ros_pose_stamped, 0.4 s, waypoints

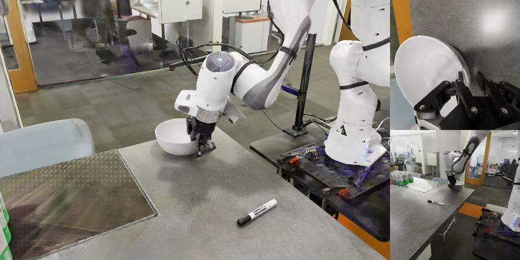R 524 -166 32, -3 -37 -93, 0 93 -37, 34. Camera 984 602 582, -45 -76 -47, -86 51 0
pose: {position: {x: 0.5237, y: -0.1660, z: 0.0318}, orientation: {x: -0.002, y: -0.982, z: 0.190, w: 0.014}}
gripper: {position: 0.0338}

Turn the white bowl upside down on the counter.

pose: {position: {x: 0.5303, y: -0.1732, z: 0.0274}, orientation: {x: 0.005, y: -0.980, z: 0.197, w: 0.000}}
gripper: {position: 0.0341}
